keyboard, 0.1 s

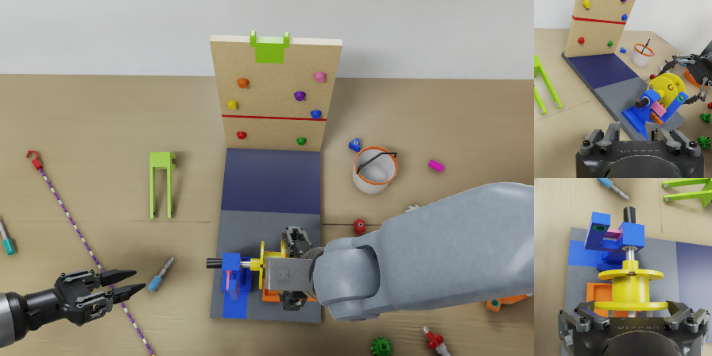R 25 818 224, -27 91 31, 4 -31 95, 96. L -226 754 182, 75 52 41, 63 -39 -67, 36. Camera 913, 0 90 45, 100 0 0

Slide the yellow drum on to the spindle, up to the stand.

R> a1 x41
